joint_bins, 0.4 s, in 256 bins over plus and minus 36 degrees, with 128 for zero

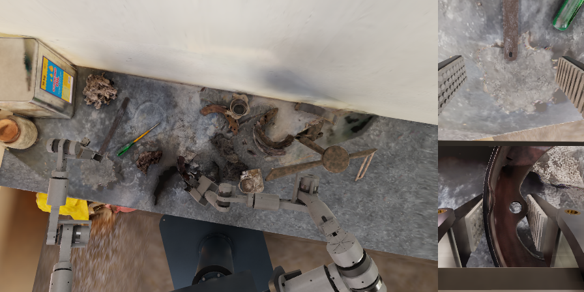R joints -69 98 40 -90 1 63 33, 357 8 49, 42 35 -84, 64 -77 0, 34. L joints 33 90 -81 -43 -25 93 19, 571 382 112, 1 0 -100, -65 -76 -1, 78. Camera 318 -123 1488, 10 -2 -99, -26 -97 -1

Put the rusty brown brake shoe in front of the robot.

141 133 149 158 138 117 89 0 128 128 128 128 128 128 128 255
